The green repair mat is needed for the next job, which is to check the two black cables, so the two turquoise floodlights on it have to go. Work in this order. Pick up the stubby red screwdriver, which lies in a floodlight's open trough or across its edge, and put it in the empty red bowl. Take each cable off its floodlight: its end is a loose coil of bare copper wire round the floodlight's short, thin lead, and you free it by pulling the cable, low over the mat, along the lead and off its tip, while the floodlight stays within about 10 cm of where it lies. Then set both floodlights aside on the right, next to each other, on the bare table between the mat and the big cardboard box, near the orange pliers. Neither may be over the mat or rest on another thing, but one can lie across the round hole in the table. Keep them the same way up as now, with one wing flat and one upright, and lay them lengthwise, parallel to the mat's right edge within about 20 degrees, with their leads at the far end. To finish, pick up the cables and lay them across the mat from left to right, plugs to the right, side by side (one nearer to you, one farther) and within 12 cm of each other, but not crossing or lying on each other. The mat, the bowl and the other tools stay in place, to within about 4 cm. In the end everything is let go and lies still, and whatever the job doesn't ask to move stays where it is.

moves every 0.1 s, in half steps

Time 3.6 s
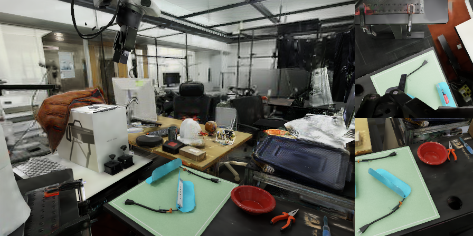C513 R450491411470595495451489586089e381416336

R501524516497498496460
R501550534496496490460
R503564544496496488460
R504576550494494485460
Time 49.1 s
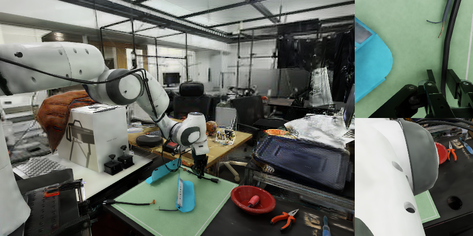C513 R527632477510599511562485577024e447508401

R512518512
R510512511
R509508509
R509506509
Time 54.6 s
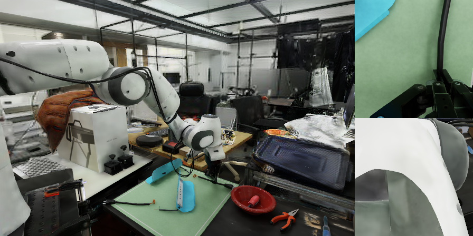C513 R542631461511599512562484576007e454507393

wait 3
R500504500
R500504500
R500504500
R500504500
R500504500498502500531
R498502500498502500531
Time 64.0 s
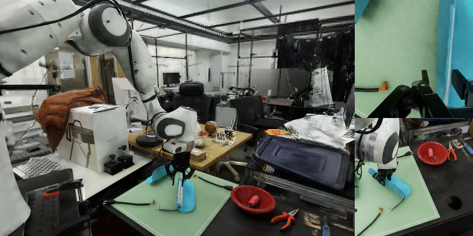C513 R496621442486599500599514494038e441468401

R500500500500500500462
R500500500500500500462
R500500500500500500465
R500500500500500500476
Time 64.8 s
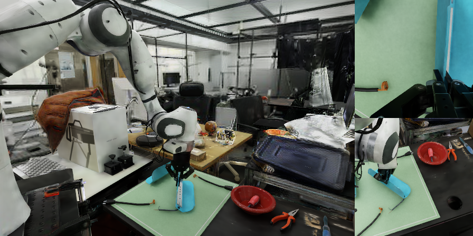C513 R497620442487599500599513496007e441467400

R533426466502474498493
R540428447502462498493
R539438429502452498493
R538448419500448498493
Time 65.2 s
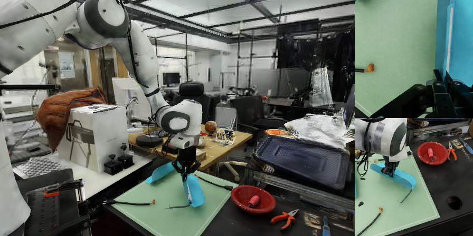C513 R504613437490600501599509513007e442463396

R535454417500446498493
R534456424500444498493
R533458428500444498493
R534460432500444498493
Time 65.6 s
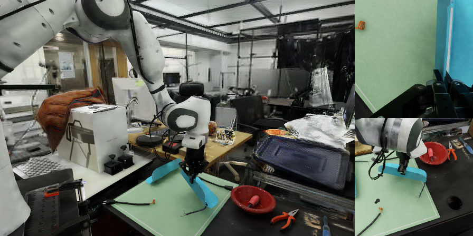C513 R512609427492600500592507540007e445459390

R534464432499444496493
R536466432499444496493
R536472432499444496493
R538476433499444496493
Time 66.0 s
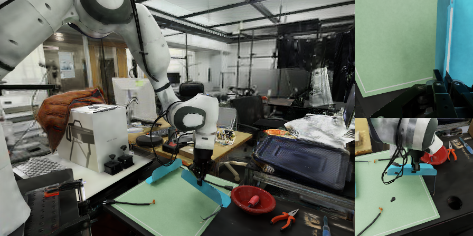C513 R519606417494600499577505563007e449458385

R538480433499442496493
R540484433499442496493
R540484435499444496493
R543486437499444496493
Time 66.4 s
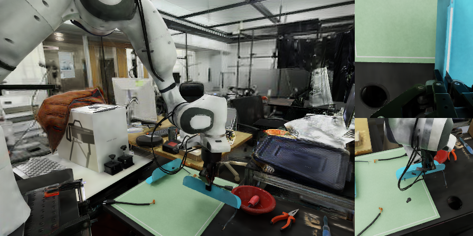C513 R526605408497600499557503582007e452457379

R545486438499444496493
R547486438497444494493
R549488440497444494493
R551490439497442494493
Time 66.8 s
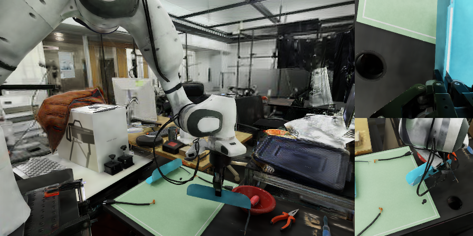C513 R533604398500600499533501595007e456457372

R551492441497442496493
R553494439495444497493
R555496439495444495493
R557500438495444495493
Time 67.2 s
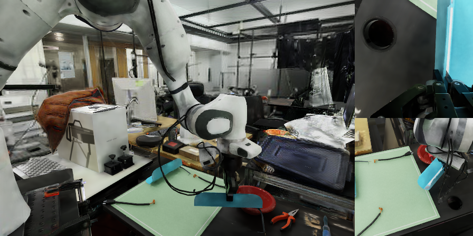C513 R540603389502600499505501600007e458458366

R557504440493444495493
R557508440493444497493
R560512442493442497493
R560514442493442497493
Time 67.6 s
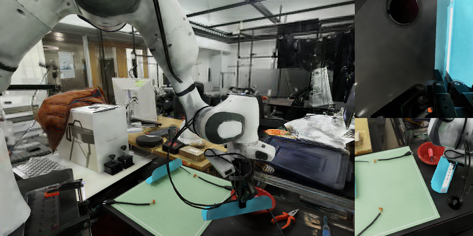C513 R548603380505600498478503597007e461460360

R559518440493444497493
R559522438491444497493
R559526438491444497493
R559530438491444497493
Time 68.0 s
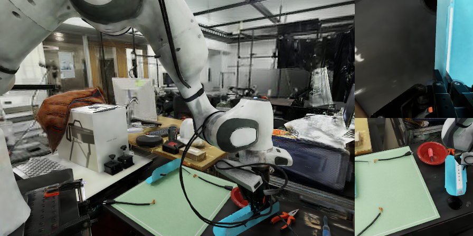C513 R555605371507600498452505588007e465464353

R559536440489444498493
R561538440489444498493
R561540440489444498493
R561542440489444498493
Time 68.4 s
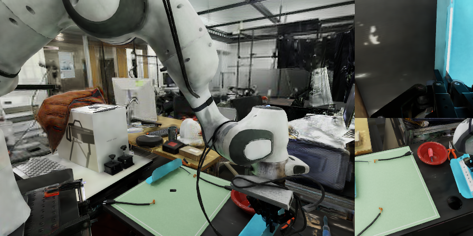C513 R563609362510599498430509571007e468470348

R559540440489446498493
R554538445490452500493
R547534454490460500493
R536536470490470502493
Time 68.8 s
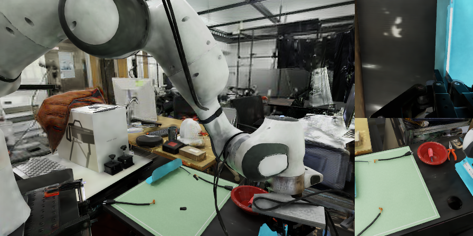C513 R570613355512599498416512553007e470478342

R525536482492480501493
R518534489492488503493
R513532492492490503493
R513528490492492503493
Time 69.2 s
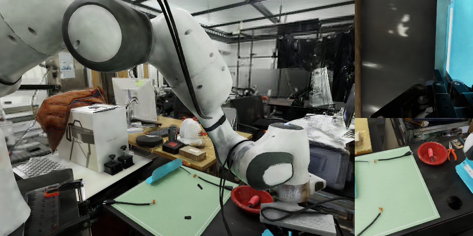C513 R572617354513599498413512548007e471483342

R510526488492494503493
R510524488492494503493
R510524486492494503493
R508518489492494503493
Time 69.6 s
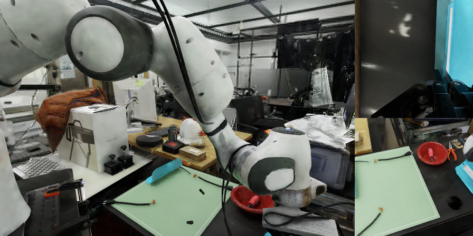C513 R573620353513599498413512547007e471486342

R504514489494496503493
R502510489494496503493
R503506491494496503493
R503504491492496503493
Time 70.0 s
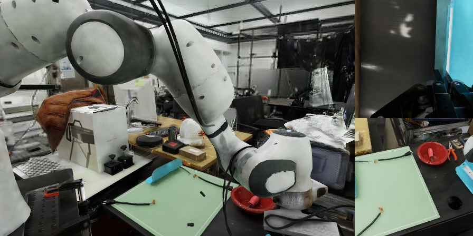C513 R573621353513599498412513546007e472487341

R501504492492496503493
R501506494494498501493
R502506498
R500504498
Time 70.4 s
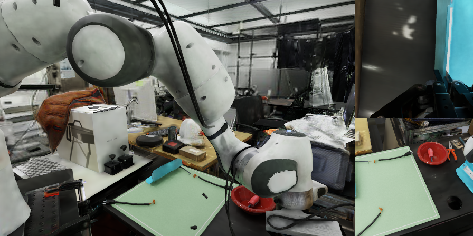C513 R573621352512599496411513544007e472488341

hold
hold
hold
hold
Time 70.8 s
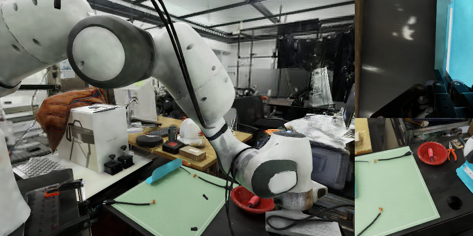C513 R573622352512599495411513545007e472489341

hold
hold
R498498500500500500531
R498498500500500500531
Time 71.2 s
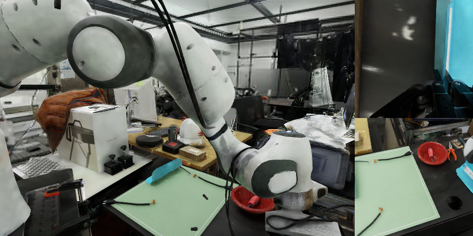C513 R573622352512599495412513545013e472488341

R498498500500500500530
R498498500500500500520
R494460503500500500510
R489422506
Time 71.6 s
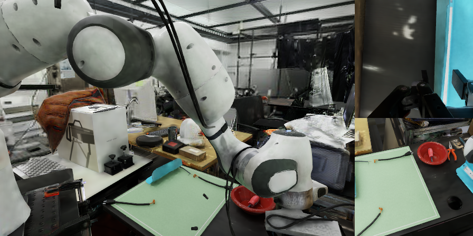C513 R574620352513599495412514545039e472487342

R472396529
R447384551501502504500
R426410570499504506500
R411440579499504506500
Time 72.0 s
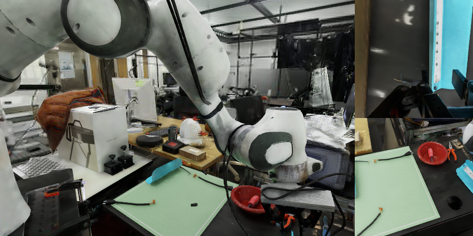C513 R572606360514599495412514546039e469476344

R407468580499504506500
R425486550
R432492543498504500500
R438494544
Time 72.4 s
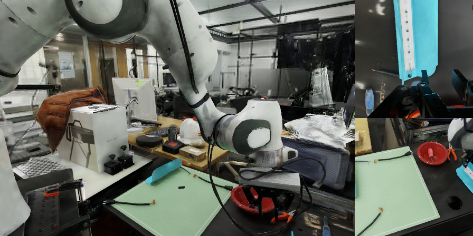C513 R563605371510599495413512548039e467469350

R438492556499506496500
R448492545
R449490551
R448488553501504496500
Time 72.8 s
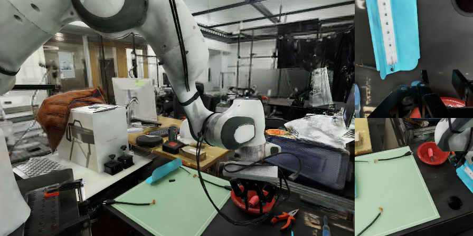C513 R556605381510599494414512550039e465466355

R443488560
R452488544
R451490548500502498500
R449490551500504498500
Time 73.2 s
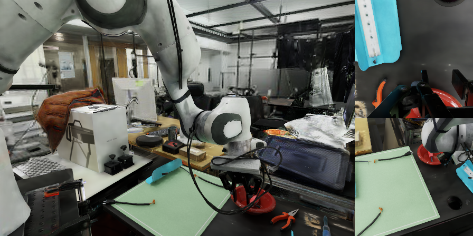C513 R549605390510599494415512551039e463463360

R443490560
R453490546
R451490550501504496500
R452490552501504496500
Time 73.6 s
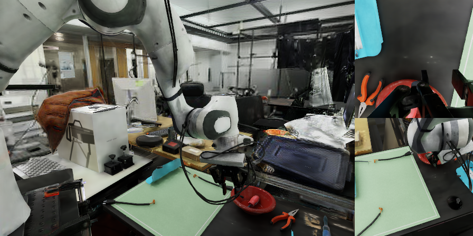C513 R543605400509599493416512553039e460461366

R447490559501504496500
R457490545
R455490548501504496500
R453490550501504496500
